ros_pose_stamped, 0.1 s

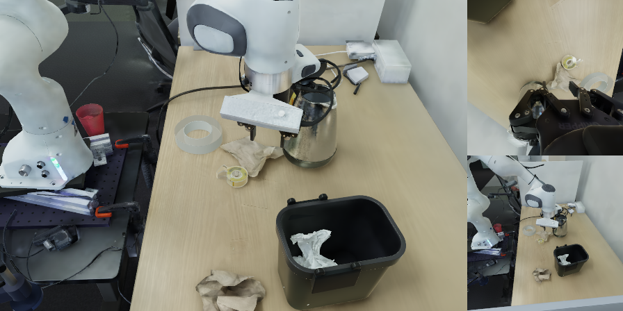R 482 -170 124, 7 14 -99, -88 47 0, 62. Camera 311 -756 656, 12 71 -69, 99 -16 0
pose: {position: {x: 0.4816, y: -0.1699, z: 0.1242}, orientation: {x: -0.511, y: 0.856, z: 0.040, w: 0.066}}
gripper: {position: 0.0619}

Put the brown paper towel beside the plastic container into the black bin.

pose: {position: {x: 0.4799, y: -0.1606, z: 0.1210}, orientation: {x: -0.509, y: 0.857, z: 0.040, w: 0.069}}
gripper: {position: 0.0623}
